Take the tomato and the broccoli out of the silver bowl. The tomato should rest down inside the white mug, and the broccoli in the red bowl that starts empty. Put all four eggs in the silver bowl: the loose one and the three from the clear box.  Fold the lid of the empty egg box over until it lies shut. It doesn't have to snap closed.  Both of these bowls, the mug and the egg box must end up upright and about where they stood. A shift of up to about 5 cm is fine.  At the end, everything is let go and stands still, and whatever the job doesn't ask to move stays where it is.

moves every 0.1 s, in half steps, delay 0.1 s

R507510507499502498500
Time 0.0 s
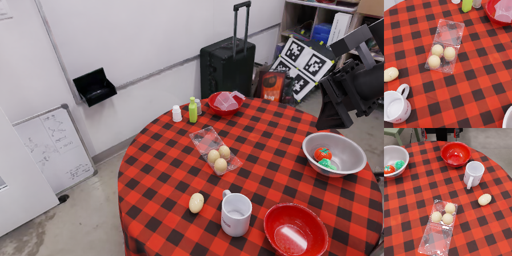C539 R570589360453569555574497567072

R514518515497504499500
R529540527493508497500
R542560540490510495500
R542574537486508492500
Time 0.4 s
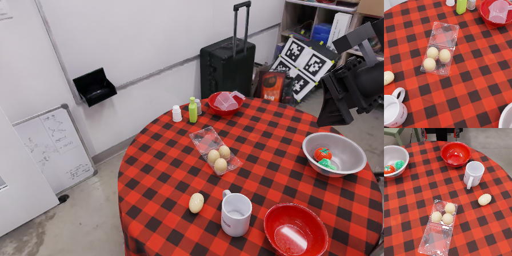C539 R573589364454568558577498564072

R540590534482506490500
R539598535481504488500
R542604537481506488500
R533586526483502492500
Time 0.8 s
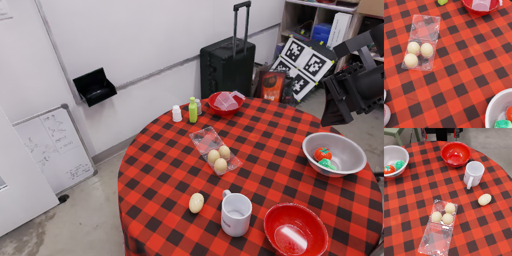C539 R580596371461571558582498557072

R533584526484502493500
R534584531484502493500
R542594537483506492500
R534586524483504492500
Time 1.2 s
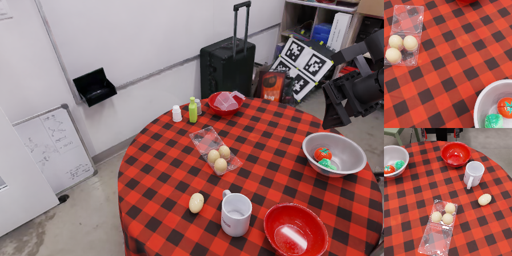C539 R586604378465574557585499553072

R534586521481504493500
R537586524481504493500
R545594533481506493500
R536582523484504493500
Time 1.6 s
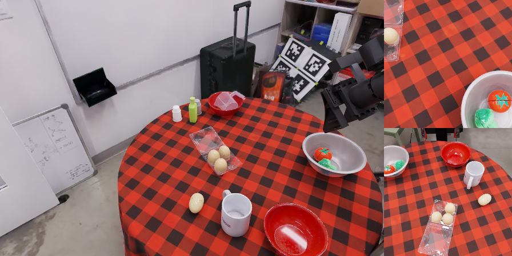C539 R592613383471578555588499548072

R534576524485504495500
R534576528485504495500
R544588536482508495500
R537574529485506495500
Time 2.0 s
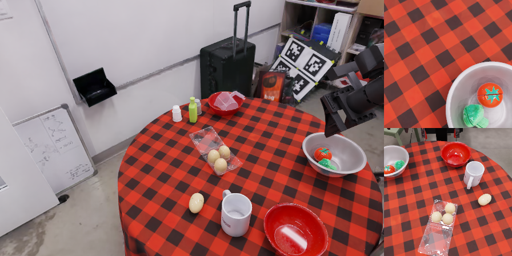C539 R598623388476582551590500543072

R535564532488504496500
R535558540491504496500
R541566550491508496500
R534562535491506496500
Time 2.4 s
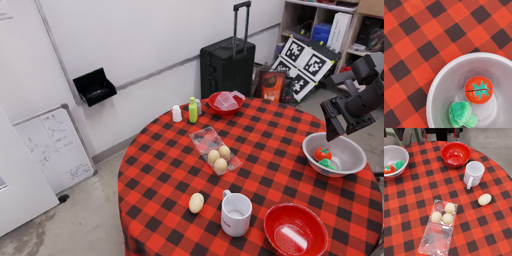C539 R605631394481586548593500538072

R530560526489504498500
R526554522491504496500
R528550525491504496500
R527550521491504496500
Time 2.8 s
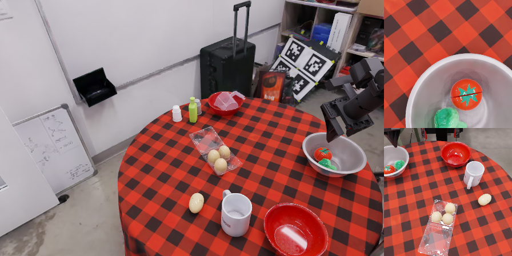C539 R609637399483587546594500533072

R525548513491502496500
R521544508491502496500
R515538502491500496500
R515536502492500495500
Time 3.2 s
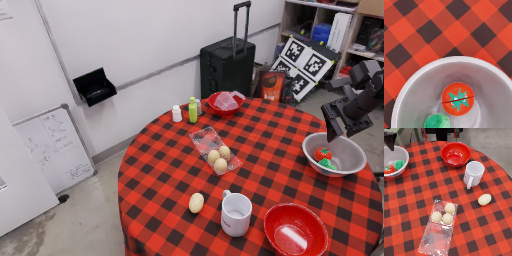C539 R612641402485588545595500531072

R515538502492500495500
R518540503491502496500
R521542503490502495500
R520540502491502496500
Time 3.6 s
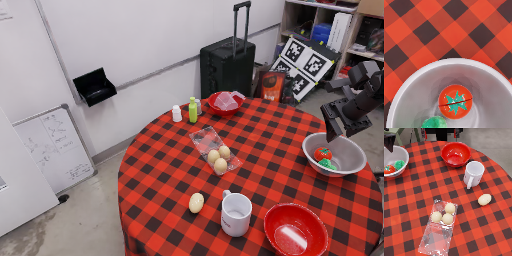C539 R613642404485588545595500530072

R516534495491500496500
R511532491491500496500
R509530492492500495500
R509530492491500496500
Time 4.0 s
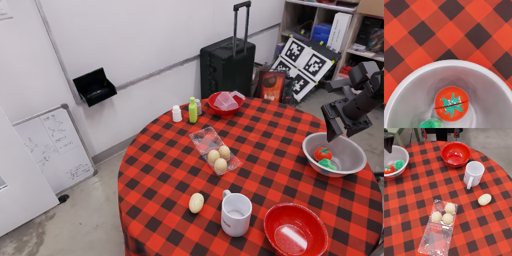C539 R614643405486588544596500530072

R508532490491498496500
R508528490492498495500
R508518490493500497500
R507506493
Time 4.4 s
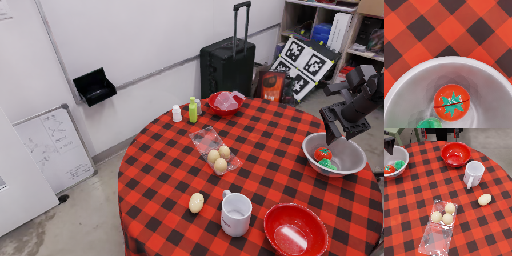C539 R614646404486590542595501530072

R506504494
R503504493
R501504494
R501504494
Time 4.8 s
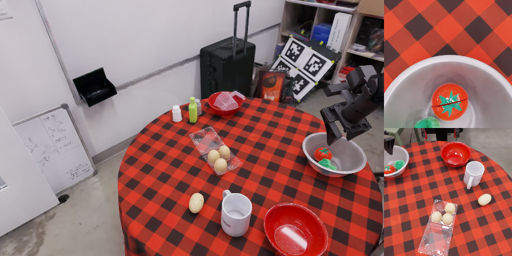C539 R615646404487590542595500530072

R500502493
R498502494
R498502494
R500502496
R500502496
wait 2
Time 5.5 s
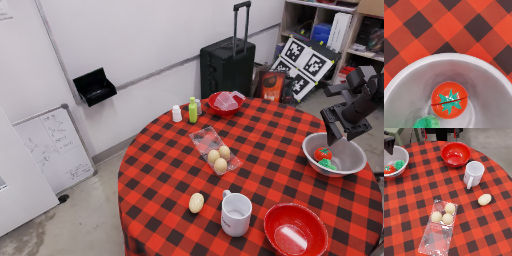C539 R615647404487590541595500530072

hold
R498512504500502500500
R495522508500504500500
R493548519501510502500
R490566532503516501500
R490552537508516502500
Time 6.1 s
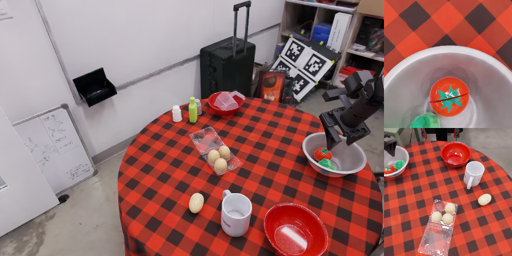C539 R615652403489592537596500528072

R488542548513514501500
R485528559518512503500
R482526566518510503500
R481520557518508503500
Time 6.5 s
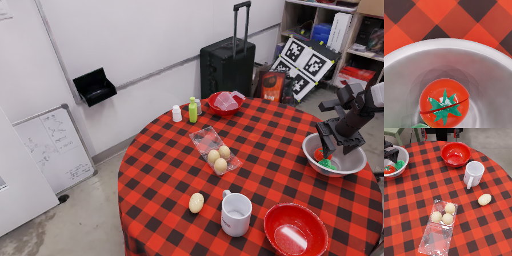C539 R616662404492593535598500522072

R482514549517504504500
R480510543514502503500
R481512541514502503500
R481510541514502503500
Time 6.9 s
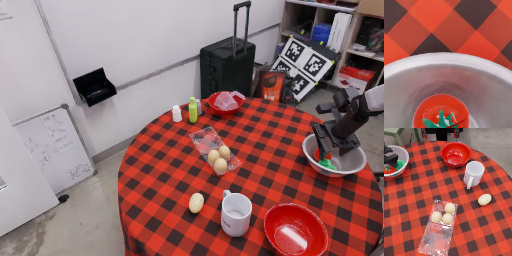C539 R616667407492593537598500520072

R481504538514502503500
R481500538514500503500
R481500538513500501500
R482496535513500501500
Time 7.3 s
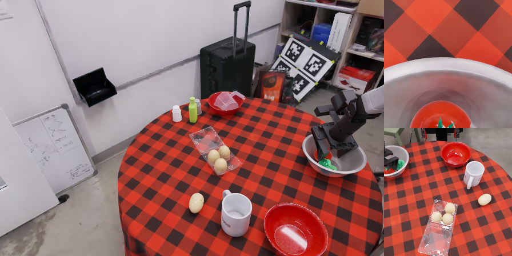C539 R615670408492593537598500520072

R483494532513500501500
R483490530511500502500
R483490530512500504500
R483490530511500502495
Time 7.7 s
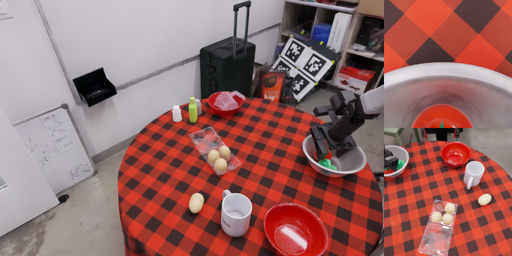C539 R615670409493592538598500520072

R484492527511500502495
R486492523511500502490
R490494518508500502490
R496496509504502502495
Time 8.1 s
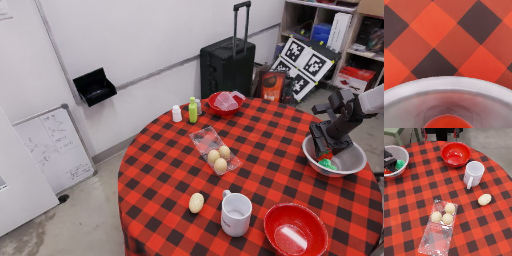C539 R613670412492591541598500520061

R499498503501502502490
R500500500500500500495
R500500500500500500495
R500494500500500500490
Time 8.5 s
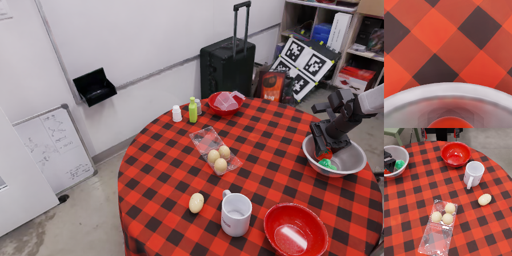C539 R613669413492590542598500520055

R502490499500500500495
R502490499500500500495
R502490499500500500495
R502490499500500500505
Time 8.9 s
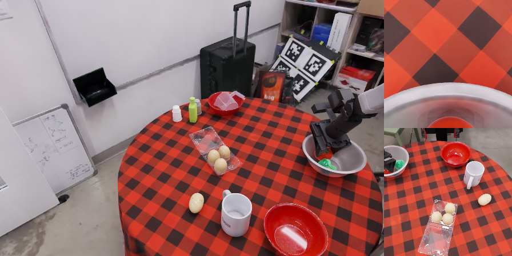C539 R613669413492590542598500520054

R502490499
R502490499
R502490499
R502490499
R502492499
R502492499
R499492498
R500492500
R500492500
R500492500
R499492503
R499492503
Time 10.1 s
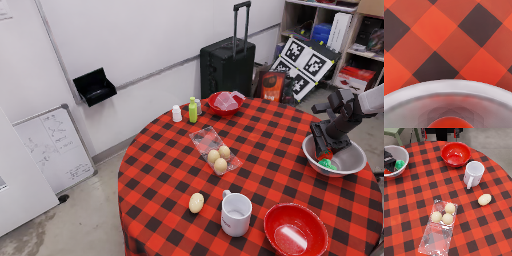C539 R613669412492591542598500520054

R499494503
hold
hold
hold
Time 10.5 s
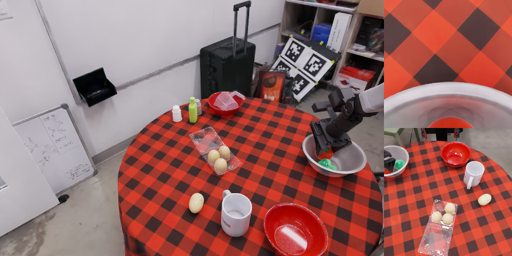C539 R613668413492590542598500520054

hold
R500492500
R500482500
R499452503500498500500
R500422507500496500500
R488394503500488500500
R479382497500482500500
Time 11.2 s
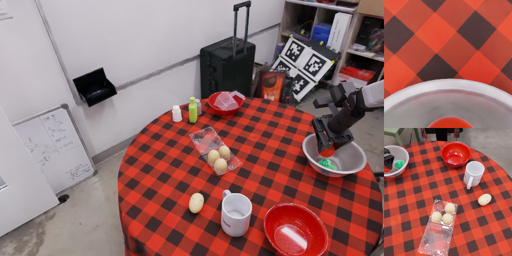C539 R613661413492591542598500520054

R451394467497476499500
R425414441493470497500
R413446425489470498500
R417470420487472499500
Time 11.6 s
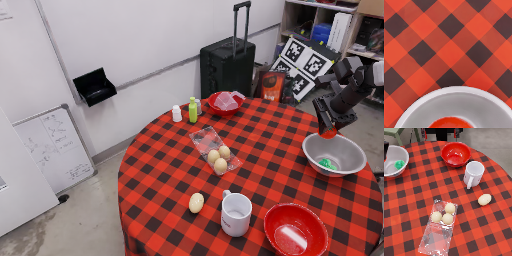C539 R606641412488588546596498528054

R431486421485476498500
R461506435483484496500
R459510436486484497500
R449508435489484498500
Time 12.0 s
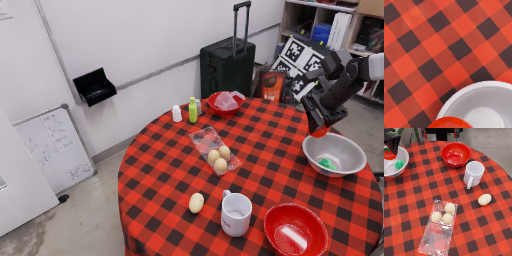C539 R595634405484589543592498539054

R437502426489482498500
R449504442492486498500
R449508445492488498500
R451518441492488498500
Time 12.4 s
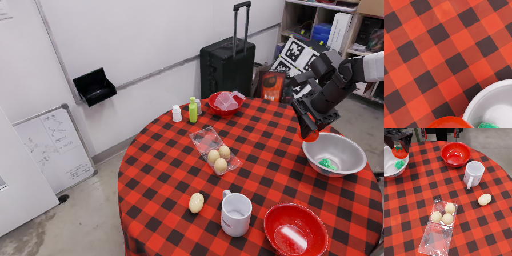C539 R585631397480589540588499548054

R443522432491488496500
R453522440491490496500
R450518444492490495500
R451516446492490495500
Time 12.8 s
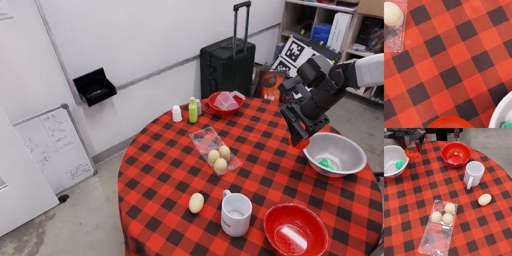C539 R575631390476590537584500555054

R444516438494490494500
R457518447494492494500
R454516446495492496500
R457516447495492496500
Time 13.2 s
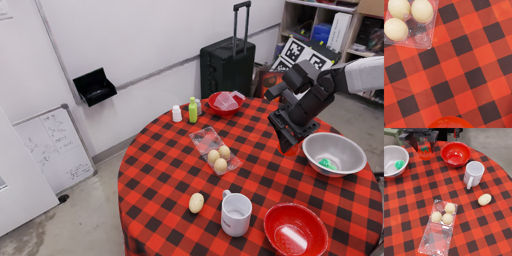C539 R565631383474590534579500561054

R448516440494490494500
R458516448494490494500
R455514451494490494500
R452512454497490495500
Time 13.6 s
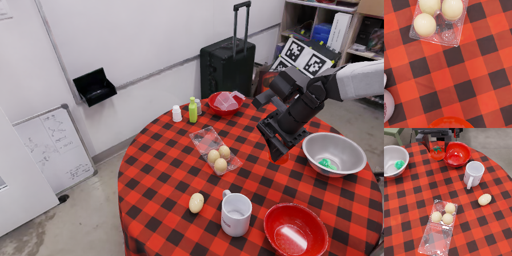C539 R556631375472591531575500566054

R439508451497490495500
R447510460498492497500
R445510461497492495500
R448518459496492493500
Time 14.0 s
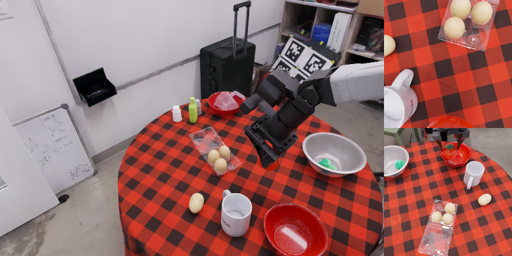C539 R547628368469590530570500572054

R440520453495490492500
R453530459494490490500
R453536456493490488500
R455540455491490486500
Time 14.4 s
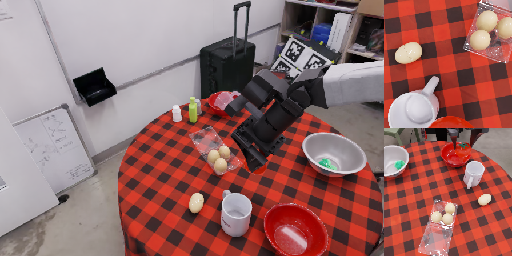C539 R537625361465589529565500576054

R448538455491488486500
R447562453493484488500
R457584458493484488500
R480586472493490488500
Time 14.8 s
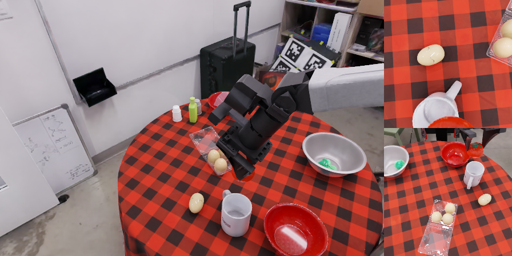C539 R528625355465590525559500581054

R488592489494494490500
R491590496497496495500
R490592499498496497500
R495596496497494495500
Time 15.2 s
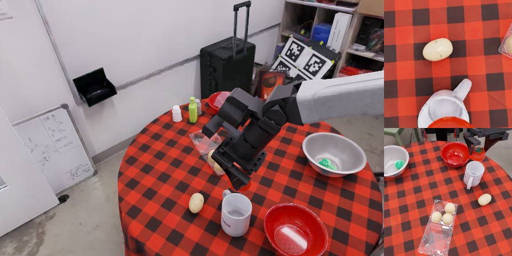C539 R527631353466591523557500582054

R497588495496494493500
R497580495497494495500
R495574496497494495500
R497576495497494495500
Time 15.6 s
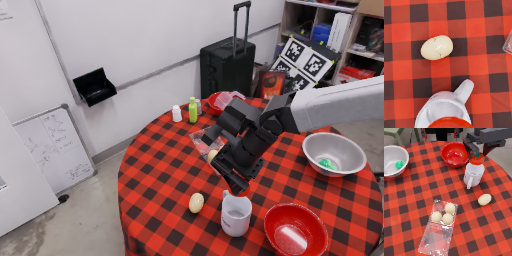C539 R526636353466591523557500582054

R498578494497496495500
R502578492496496493500
R504576491496494493500
R502572492496494493500
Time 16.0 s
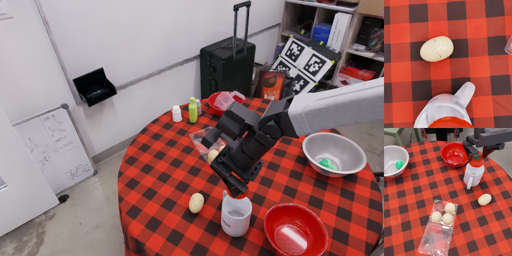C539 R526639353466591523557500582054

R504566491496496493500
R504562491496496493500
R504562491496496493500
R505562490496494493500
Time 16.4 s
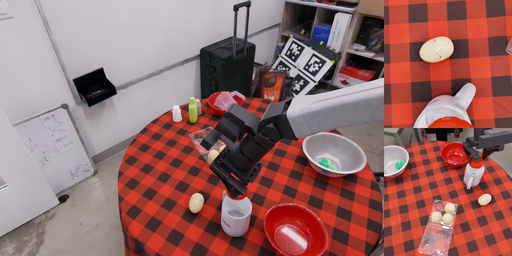C539 R525640353466591524557500582054

R505560490496494493500
R507554489495496492500
R504534491497496495500
R496508498
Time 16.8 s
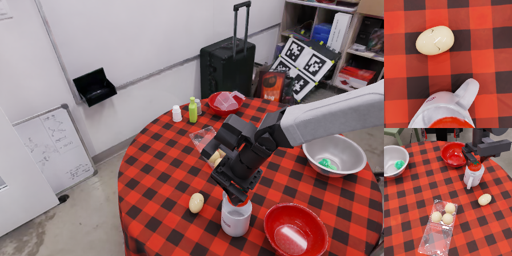C539 R527647352469593521556499583054

R494494502
R493492504
R497492502
R498492501
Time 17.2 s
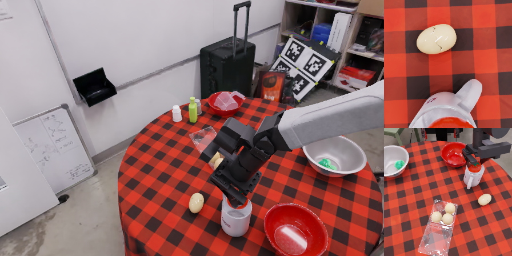C539 R526648352469593521555499584054

R500494500
R500494500
R500494500
R500494500
R500494500
R500494500
R500494500
R500494500
R500494500
R500494500
R500494500
R500494500
R500494500
R496496498
R495498496
R492500491
R487502487
R488508489
R489512490
R492518495
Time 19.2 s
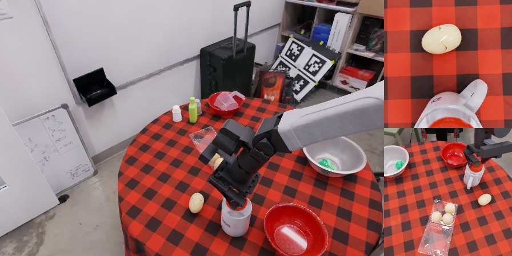C539 R526648351468593521554499584054

R494524499
R496526500
R496528500
R497530499
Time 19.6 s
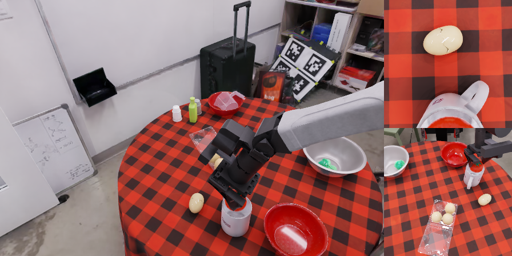C539 R525648351468592521553499585054

R499530498
R501530497
R502530496
R502530496
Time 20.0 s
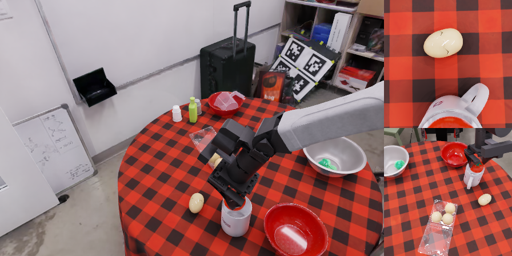C539 R524648351467592522554500584054

R504530495
R505526497
R505520497
R502512499
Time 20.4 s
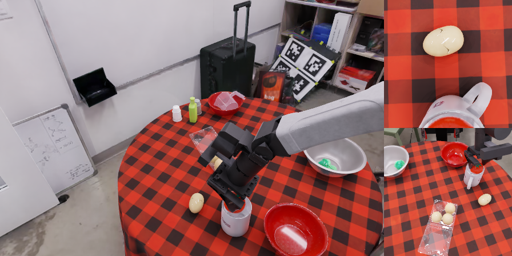C539 R525651351468592521554500584054

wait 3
R498496501
R498494501
R498494501
R498492501
R498492501501500502514
R498492501500500500509
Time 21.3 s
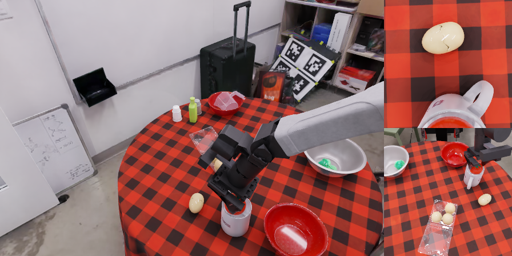C539 R525652351468592521555500584055

R498492501500500500506
R500492500
R500492500
R500492500
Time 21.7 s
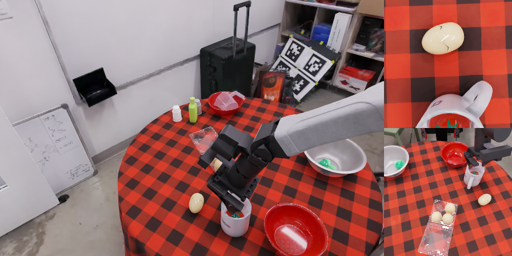C539 R525652351468592521555500584059

R500492500
R500492500
R500494500
R500494500
R500494500
R500494500
R500494500
R500494500
R498494501
R498494501
R497494502
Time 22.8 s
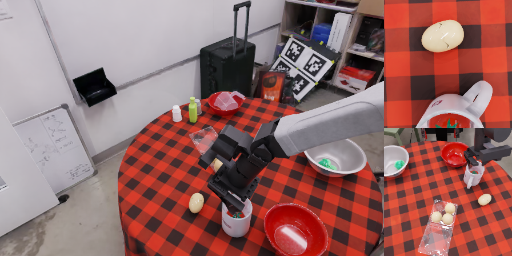C539 R526652350469593520555500584059

R493494504
R493494504
R493494504
R493494504
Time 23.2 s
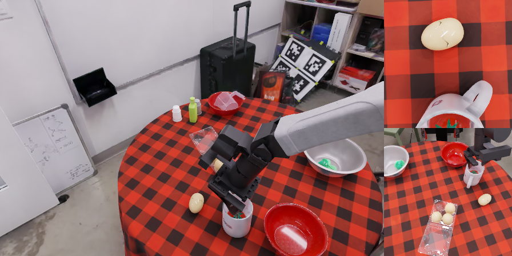C539 R526652350470593520555500584059

R493494504
R493494504
R493496504
R493496504
R493496504
R493496504
R493496504
R495496503
R497498502
R497498502
R497498502502500503495
R497498502501500502495
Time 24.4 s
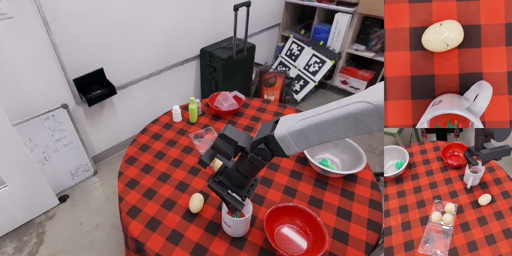C539 R525651350469593520555500584059

R500498500501500502495
R507502496499500498493
R510504494498500497490
R500500500500500500495
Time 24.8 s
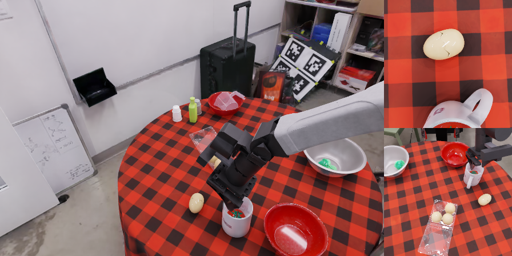C539 R523651351467592522555500584042

R500500500500500500506
hold
hold
hold
